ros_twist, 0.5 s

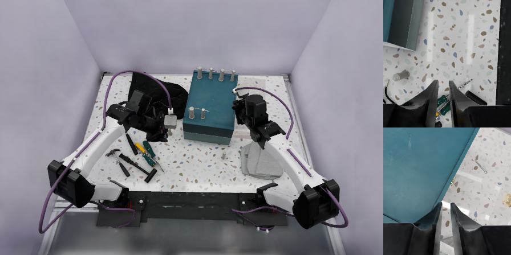R 342 -197 217, 85 21 -48, 33 -93 18, 13. L 217 106 201, 3 -71 -70, -100 -4 1, 13. Camera -184 -15 979, 50 2 -87, 2 -100 -1

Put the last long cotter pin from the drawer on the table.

right_twist: {linear: {x: 0.097, y: -0.084, z: -0.044}, angular: {x: -0.21, y: 0.27, z: 0.32}}
right_gripper: {position: 0.013}
left_twist: {linear: {x: 0.000, y: 0.000, z: 0.000}, angular: {x: 0.00, y: 0.00, z: 0.00}}
left_gripper: {position: 0.013}
